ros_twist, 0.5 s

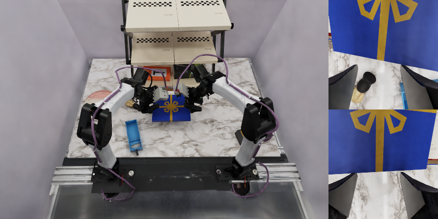R 330 -92 110, 5 48 -88, 100 2 7, 69. L 335 119 97, 13 -52 -85, -99 -8 -10, 70. Camera -179 54 929, 51 -1 -86, -1 -100 0

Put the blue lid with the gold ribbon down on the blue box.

right_twist: {linear: {x: 0.020, y: -0.016, z: -0.027}, angular: {x: -0.07, y: 0.00, z: -0.05}}
right_gripper: {position: 0.070}
left_twist: {linear: {x: 0.016, y: 0.019, z: -0.032}, angular: {x: 0.06, y: 0.02, z: 0.05}}
left_gripper: {position: 0.070}
